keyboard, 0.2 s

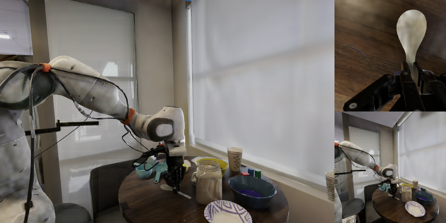R 26 369 651, 1 100 0, 62 -1 79, 11. Camera 418, 0 6 100, 100 3 0

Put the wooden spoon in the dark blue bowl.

> d2 r3 s3 x11
